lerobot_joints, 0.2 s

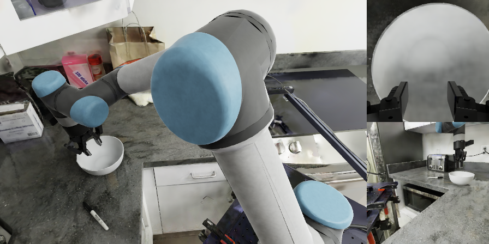R joints -174 -58 88 -120 -99 1, 654 164 124, 2 -16 -99, 8 -98 16, 40. Camera 77 386 723, 46 -58 -67, -78 -62 0
{"j1.pos": -173.9, "j2.pos": -57.5, "j3.pos": 87.8, "j4.pos": -120.5, "j5.pos": -99.5, "j6.pos": 1.3, "grip.pos": 47}

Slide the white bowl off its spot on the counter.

{"j1.pos": -167.6, "j2.pos": -54.8, "j3.pos": 84.0, "j4.pos": -118.2, "j5.pos": -101.5, "j6.pos": 4.6, "grip.pos": 47}
